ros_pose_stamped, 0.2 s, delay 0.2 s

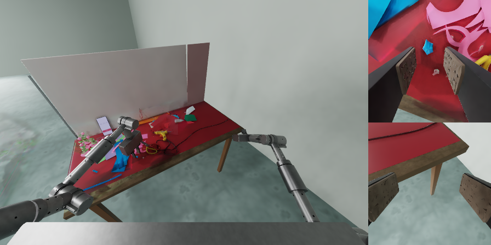R 730 -398 89, 73 1 -68, 1 -100 0, 78. L 618 337 40, 1 0 -100, 92 -39 1, 34. Base. Camera 80 -1 754, 78 1 -63, 0 -100 -1
right_pose: {position: {x: 0.7302, y: -0.3983, z: 0.0889}, orientation: {x: -0.916, y: -0.006, z: -0.401, w: 0.001}}
right_gripper: {position: 0.0780}
left_pose: {position: {x: 0.6177, y: 0.3365, z: 0.0396}, orientation: {x: 0.833, y: 0.554, z: 0.003, w: 0.005}}
left_gripper: {position: 0.0338}
base: {forward: 0.0000, left: 0.0000, turn_left: 0.000}

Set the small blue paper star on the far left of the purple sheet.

right_pose: {position: {x: 0.7302, y: -0.3982, z: 0.0890}, orientation: {x: -0.916, y: -0.006, z: -0.401, w: 0.001}}
left_pose: {position: {x: 0.6167, y: 0.3389, z: 0.0337}, orientation: {x: 0.833, y: 0.553, z: 0.002, w: 0.004}}
left_gripper: {position: 0.0285}
